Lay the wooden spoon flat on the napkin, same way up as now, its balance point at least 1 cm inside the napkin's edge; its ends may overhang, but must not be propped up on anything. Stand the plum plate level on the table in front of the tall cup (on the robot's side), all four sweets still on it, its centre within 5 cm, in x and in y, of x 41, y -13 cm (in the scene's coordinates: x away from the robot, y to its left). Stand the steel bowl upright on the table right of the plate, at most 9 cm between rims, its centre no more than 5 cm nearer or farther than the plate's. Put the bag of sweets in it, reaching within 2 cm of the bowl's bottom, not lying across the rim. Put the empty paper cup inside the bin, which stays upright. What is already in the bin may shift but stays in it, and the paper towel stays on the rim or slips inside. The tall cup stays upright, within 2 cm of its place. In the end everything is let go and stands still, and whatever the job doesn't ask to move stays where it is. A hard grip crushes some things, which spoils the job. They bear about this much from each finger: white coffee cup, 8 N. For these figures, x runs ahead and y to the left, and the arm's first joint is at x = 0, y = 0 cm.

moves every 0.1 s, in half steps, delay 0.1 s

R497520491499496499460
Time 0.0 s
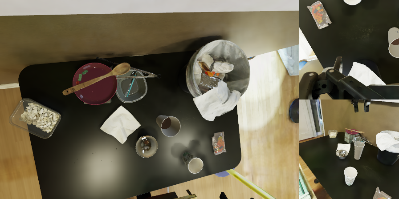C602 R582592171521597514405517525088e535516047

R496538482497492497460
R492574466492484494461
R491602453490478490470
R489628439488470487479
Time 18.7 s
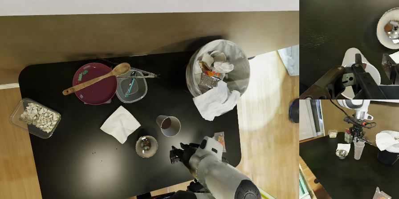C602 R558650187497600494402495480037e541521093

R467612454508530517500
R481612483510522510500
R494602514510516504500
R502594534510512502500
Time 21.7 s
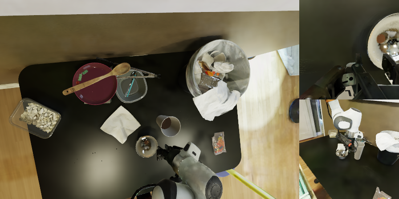C602 R551677178486599499401486496037e544526103

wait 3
R494520497
R490540493
R487556493
R486566500
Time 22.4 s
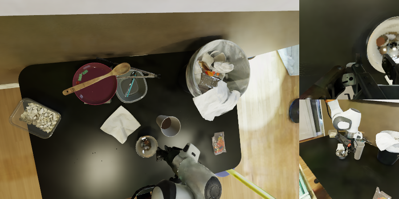C602 R550678177486599498401486495037e544526103

R489558505
R490554510
R493548513
R493542515
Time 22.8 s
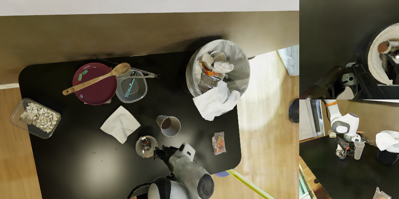C602 R549685175486599498401486495037e545529107

R494536517
R494534517
R494532520
R494530520
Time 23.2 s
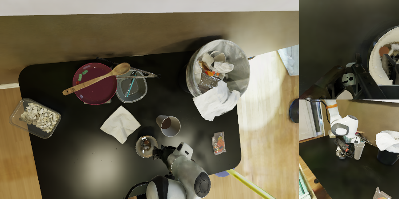C602 R549688174487599498401486495037e546531109

R495532521
R494534520
R495530521
R497526520
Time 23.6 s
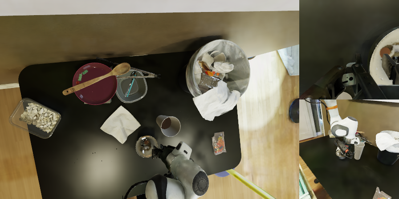C602 R548690174487599498401486495037e546532111

R497522520
R497518520
R497516520
R497516520501502501464
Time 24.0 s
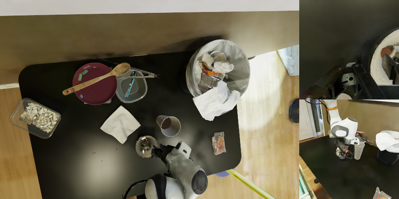C602 R548691175487599498401486495037e546533112

R497516517500500500464
R498514510500500500467
R500508506500500500476
R500504503500500500485
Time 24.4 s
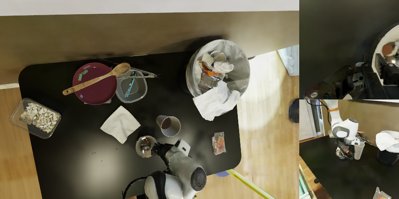C602 R548693177486599498401486496010e547534114

R500498500500500500495
R499496499
R500496497
R500496497
R500496497
R500496497
R500496497
R500496497
R500496497
R500496497
R500496497
R500496497
R500496497
R500496497
R500496497
R500496497
R500498497
R499498496
hold
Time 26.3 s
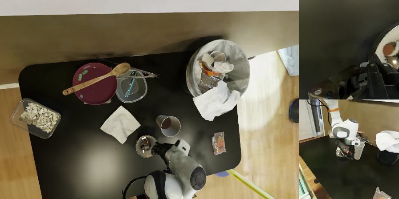C602 R548693177486599499401486496003e547535114

hold
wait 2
R500480500
R501458501
R530448497
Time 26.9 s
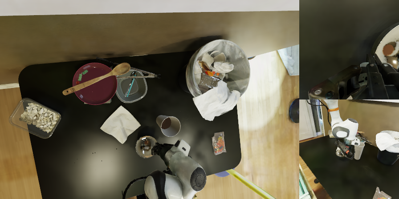C602 R548692177486599499401486495003e547534113

R560446490
R597462483
R625478478
R639494475
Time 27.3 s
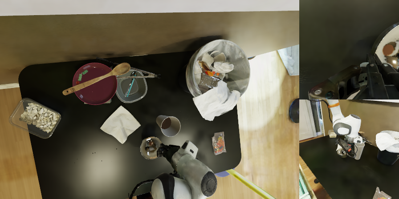C602 R555685177486599500401486496003e548530108

R642502478
R639504484
R637504491
R639508492
